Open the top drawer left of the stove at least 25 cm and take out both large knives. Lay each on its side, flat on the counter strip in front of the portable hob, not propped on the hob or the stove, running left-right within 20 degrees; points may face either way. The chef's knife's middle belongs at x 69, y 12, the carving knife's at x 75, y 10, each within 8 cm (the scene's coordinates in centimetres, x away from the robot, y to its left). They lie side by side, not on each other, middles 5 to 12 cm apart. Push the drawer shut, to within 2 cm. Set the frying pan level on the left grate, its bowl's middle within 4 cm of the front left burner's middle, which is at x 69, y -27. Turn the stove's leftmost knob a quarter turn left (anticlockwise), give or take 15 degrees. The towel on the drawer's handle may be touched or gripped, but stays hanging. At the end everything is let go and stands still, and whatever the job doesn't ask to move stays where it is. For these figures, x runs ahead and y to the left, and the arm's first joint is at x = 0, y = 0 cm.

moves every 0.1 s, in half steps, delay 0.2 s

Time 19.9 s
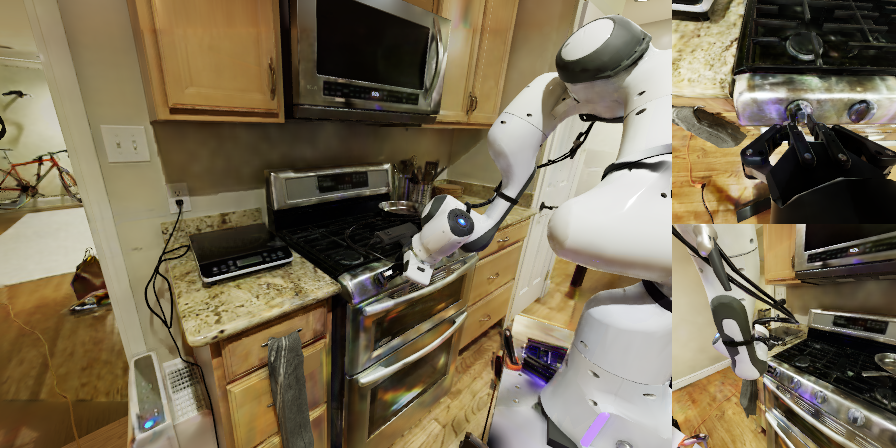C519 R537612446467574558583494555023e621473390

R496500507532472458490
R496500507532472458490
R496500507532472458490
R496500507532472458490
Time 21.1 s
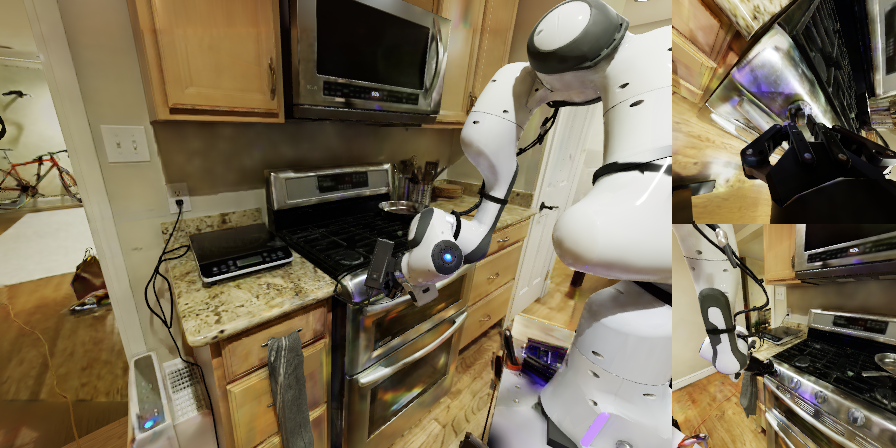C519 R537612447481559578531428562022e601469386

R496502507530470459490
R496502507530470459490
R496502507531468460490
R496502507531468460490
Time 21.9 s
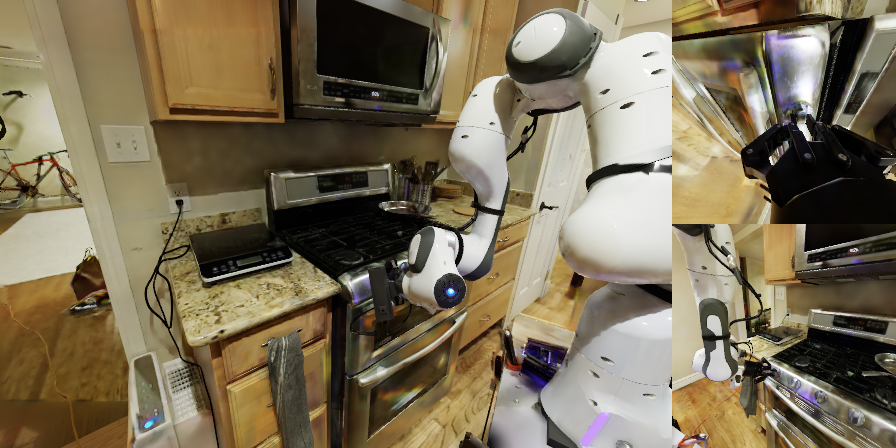C519 R537612447481544588483410541021e593472388

R496502507503490497490
R496502507504492499490
R496502507504494499490
R496502507502494499490
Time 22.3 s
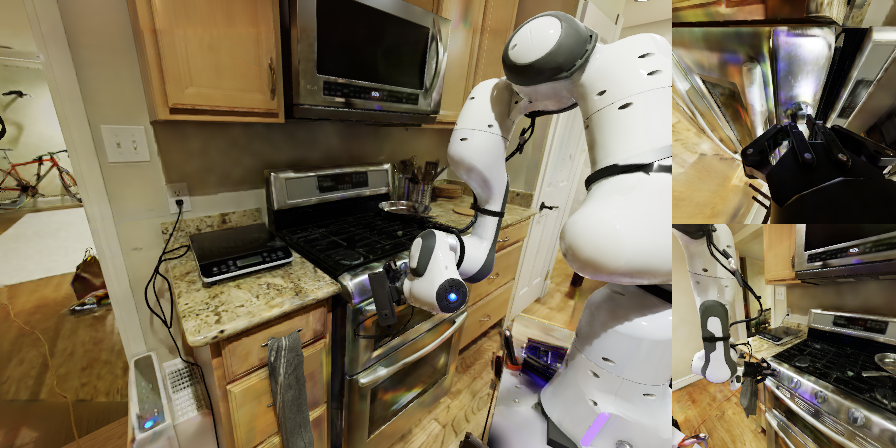C519 R537612447480542588477410538021e592472388

R496502507502494499490
R499500502502494499520
R502496499502494499520
R510484475502494501520
R517470448502494501511
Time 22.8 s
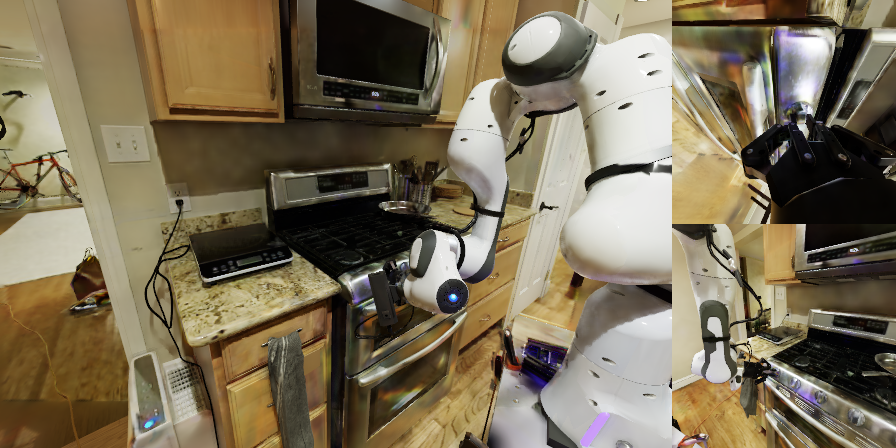C519 R537612447480542588476410537025e592472388

R514470446502494501500
R490468434503496503509
R466470430503498503510e461472450
R448474425503498503508e453482457
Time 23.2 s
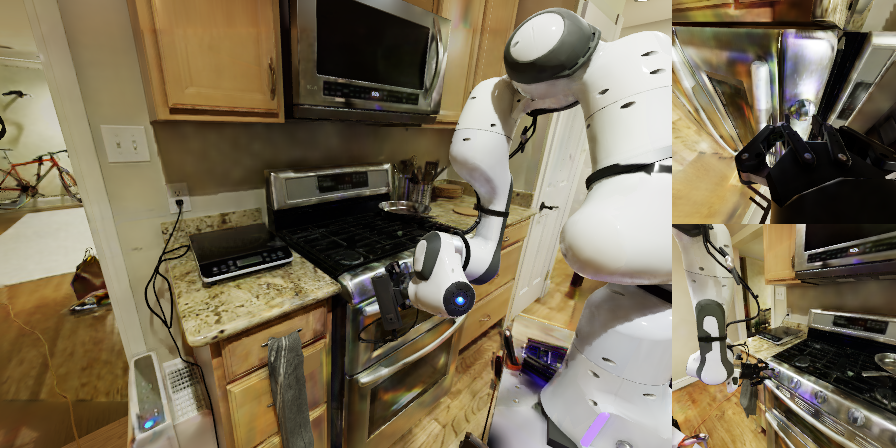C519 R539612442479543588475411537042e591471387

R433480421504498505508
R427484423504498505508
R430492428501500504508
R427502431499500504510
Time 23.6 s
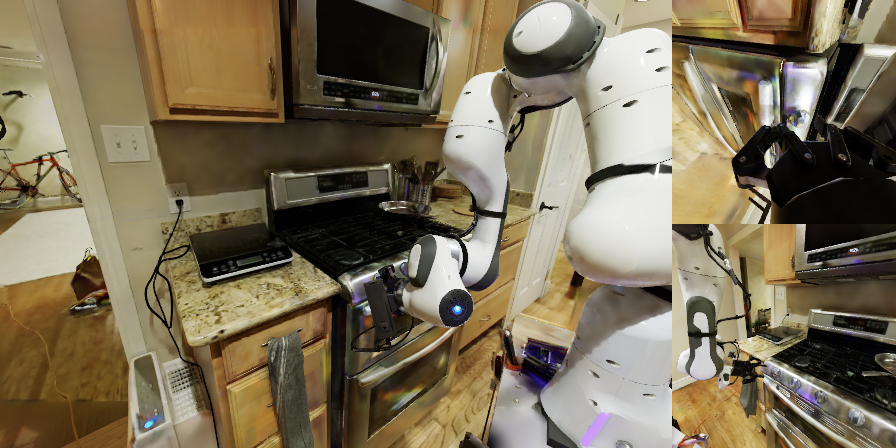C519 R531610433478542588474411536053e586471384

R424510436499500502508
R421516441498500501506
R418524444496500499506
R416528444493500498506
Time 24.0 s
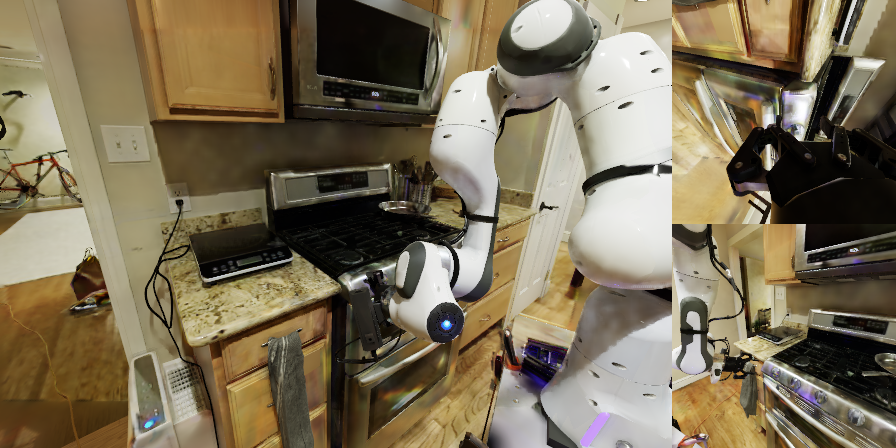C519 R519609422476541588475410536067e579473383

R415532447493500496505
R414536451491498496500
R413540454488496495500
R413542455488496495500
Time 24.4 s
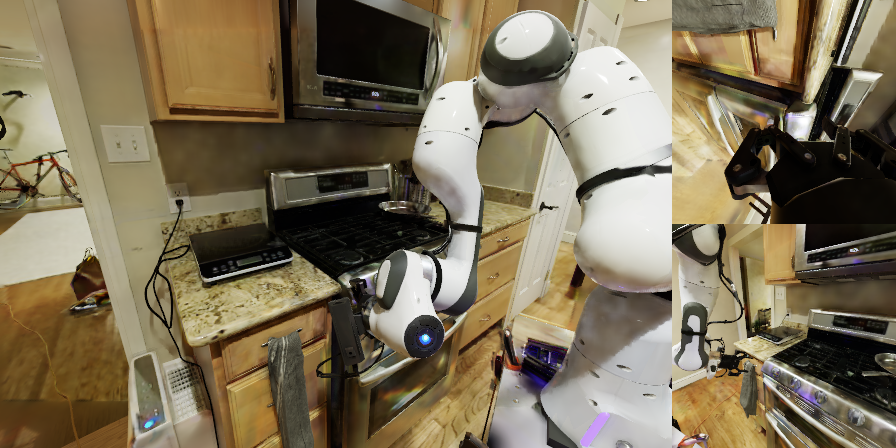C519 R509612416476544587474411537073e574477385

R414546459486496494500
R412550460483496492500
R410552460483494490500
R408554459481494491500
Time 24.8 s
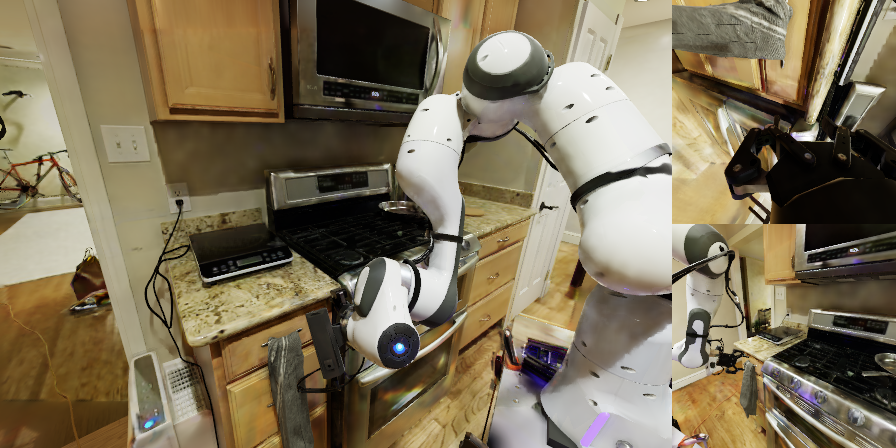C519 R497617410474548584471413540073e568484388

R408556459479494491500
R413554462479494491500
R433544469484496494500
R444540472486496494500
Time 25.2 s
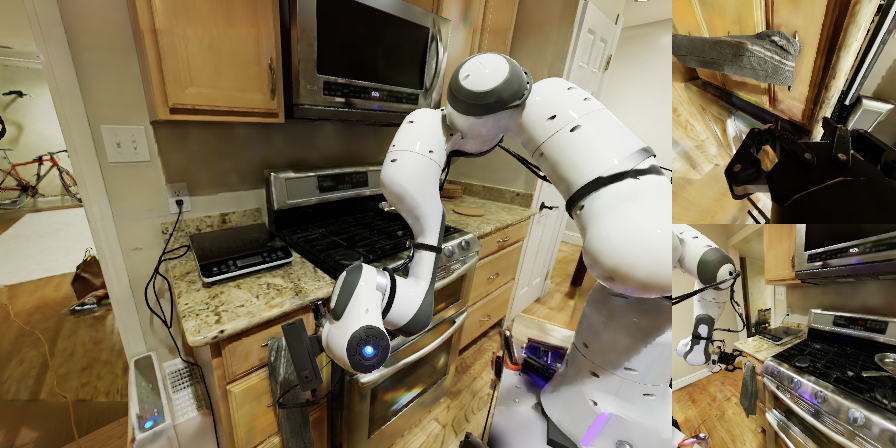C519 R485623406474554580466417545073e563491390

R451536474486496495500
R455532473486496495500
R460528476488496495500
R465524479489496497500
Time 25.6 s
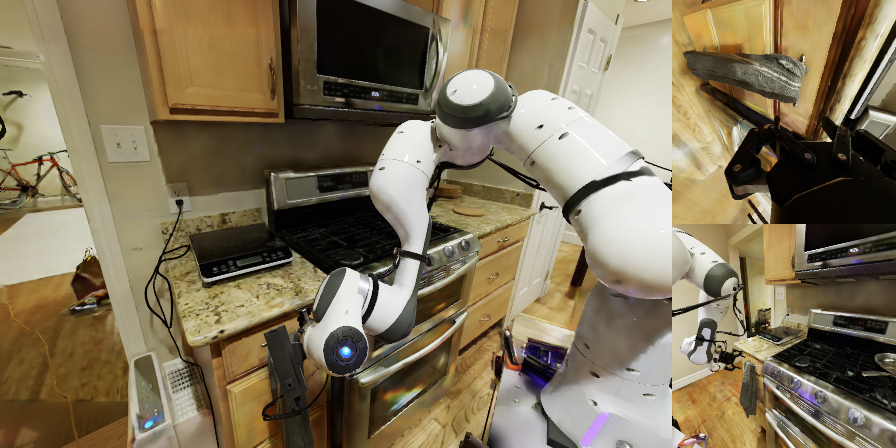C519 R476628403473559576463421548073e559497391

R469522479491498496500
R474520480491498496500
R476518480491498496500
R476518480491496498500
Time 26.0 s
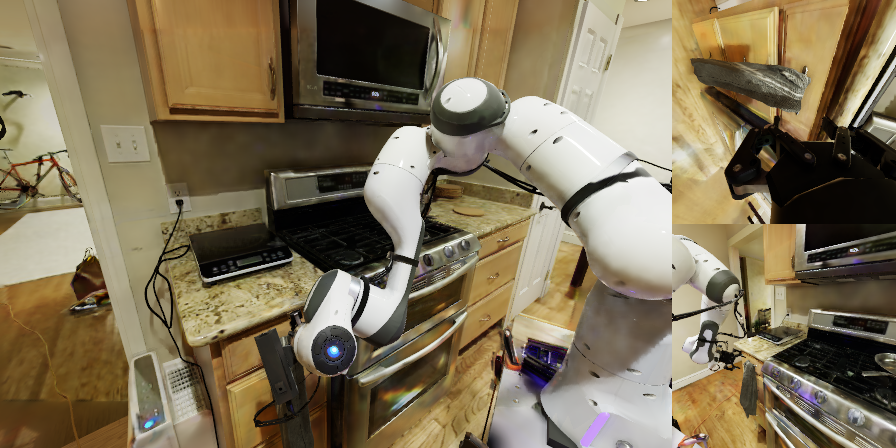C519 R473630402473561575462422550073e558500392

R478516481491496498500
R483514484493498498500
R488510485493498498500
R492508486494498500500
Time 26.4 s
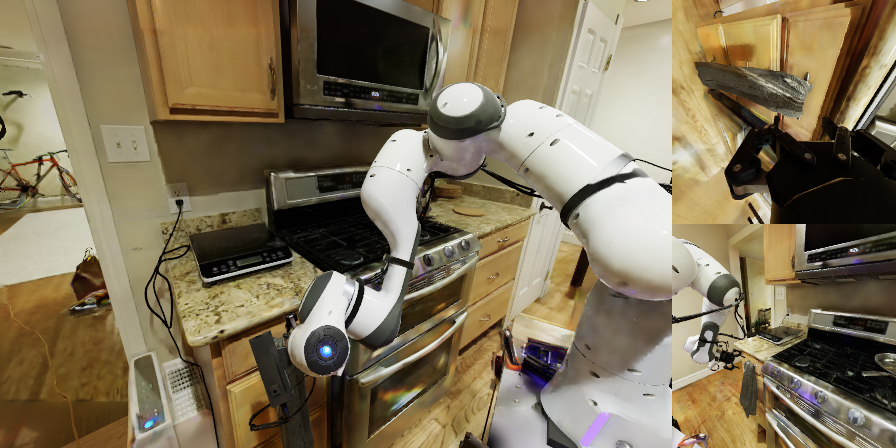C519 R470631401473562573461423551073e557501392

R494508485
R494506485
R494506487
R497504488
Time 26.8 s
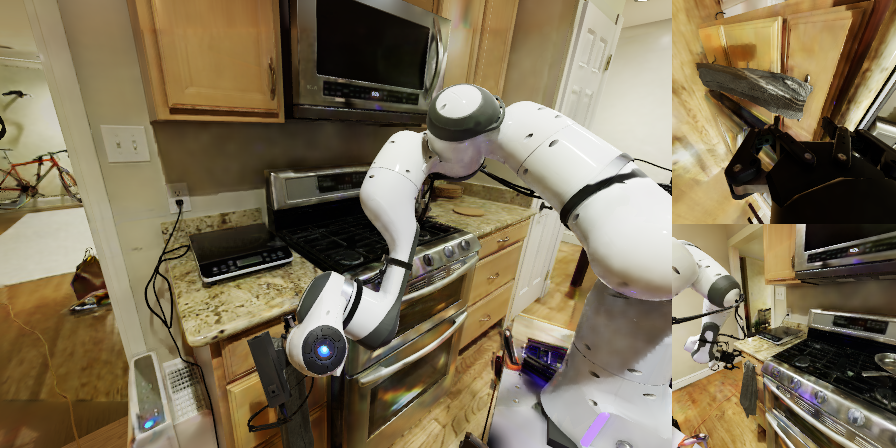C519 R469632401473563573460424551073e557502392

R498502494
hold
hold
hold
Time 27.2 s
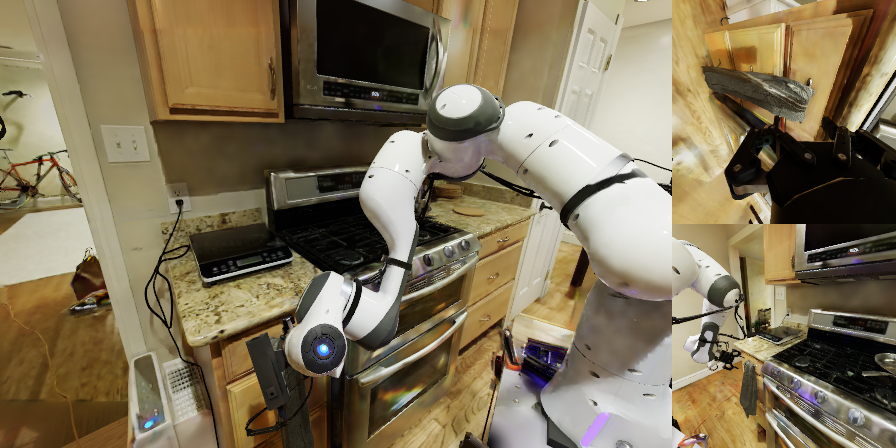C519 R469633399473565571460425553073e556502392

R501498504
hold
hold
hold
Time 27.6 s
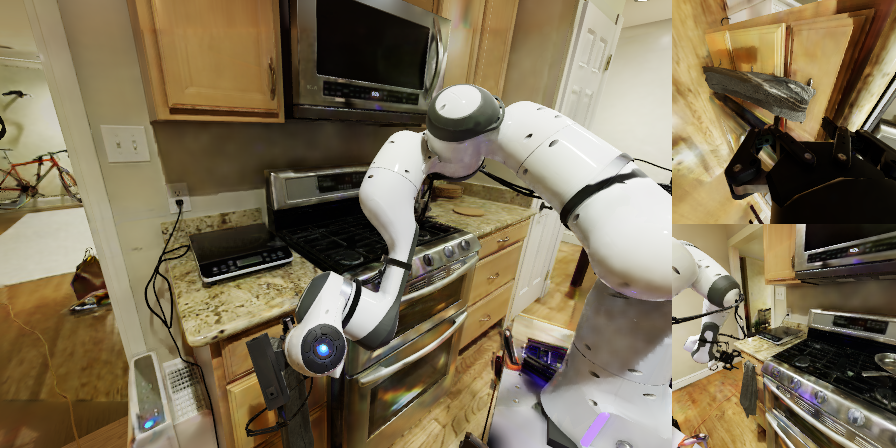C519 R469633399473565571460425553073e556502392

hold
hold
hold
hold
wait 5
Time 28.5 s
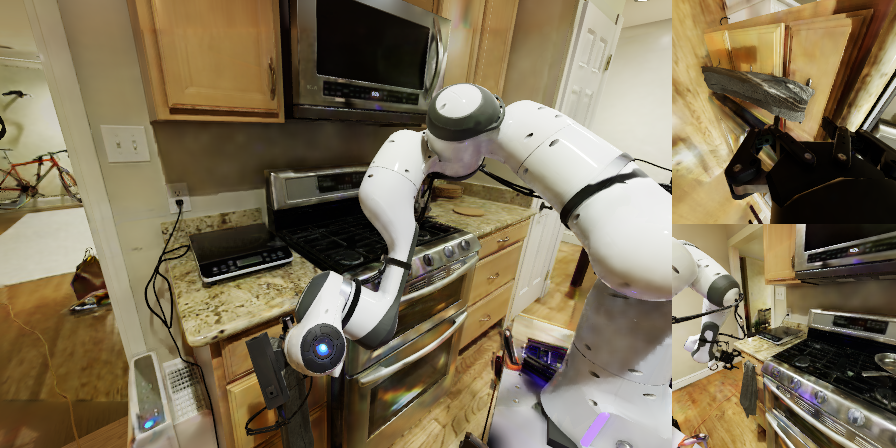C519 R468632399473565571460425553073e556502392

hold
R497516518
R489530536499502498500
R481540551
R473544553500504500500
R470548543
R474544526
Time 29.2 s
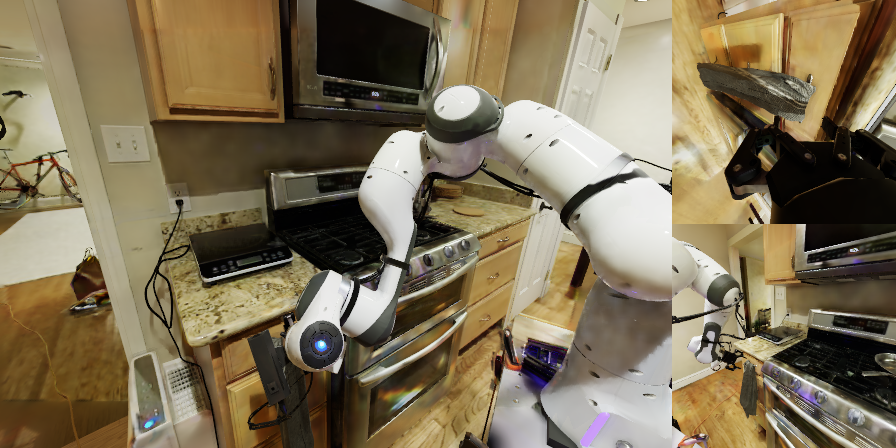C519 R468634405475564572460425553073e556503392

R476544517
R477542515
R478538517498498501500
R480538516
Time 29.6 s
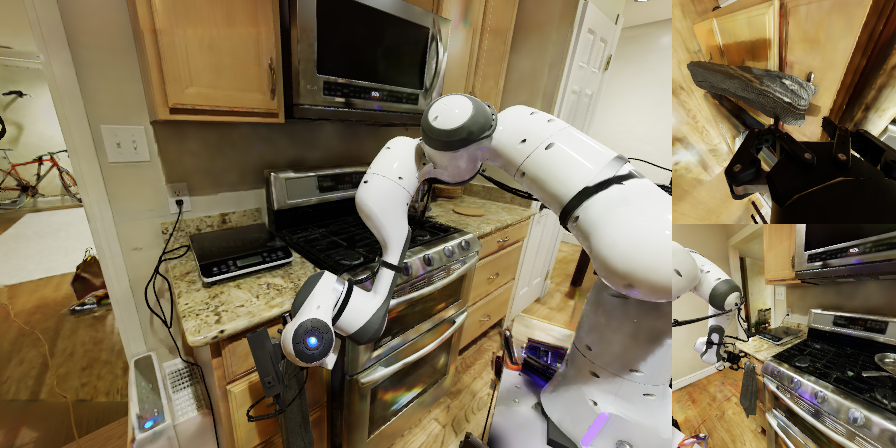C519 R467638409476565572461425554073e555506393

R481536515
R480534518
R481534522
R481530520
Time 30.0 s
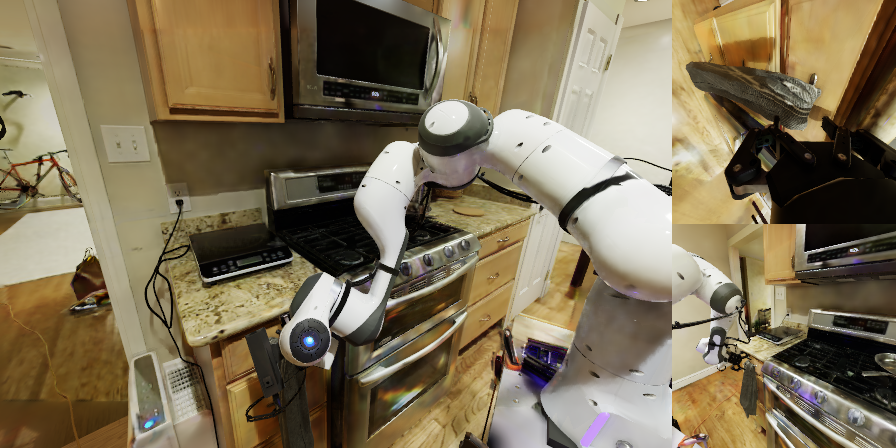C519 R466640411477566572461426555073e555508393

R482526517
R483522513
R484518511
R484518511
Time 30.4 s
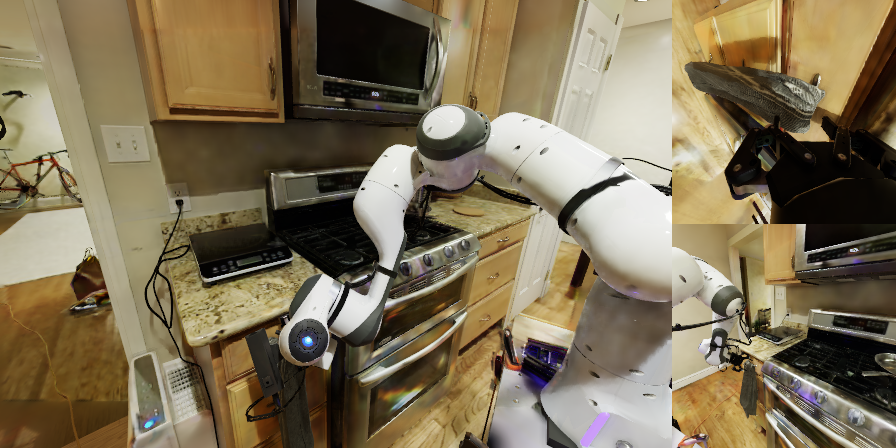C519 R465641412477566571460427555073e554510394

R484518511501498504460
R485516512501500504460
R489514513501502502460
R491508513501502502460
